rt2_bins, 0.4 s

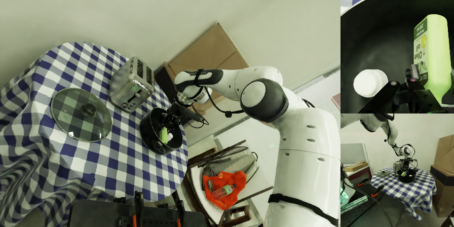R 558 -124 84, -49 -3 -87, -6 100 0, 35. Camera 18 512 612, 62 -64 -46, -15 -67 73

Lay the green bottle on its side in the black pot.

0 127 128 117 128 128 128 255
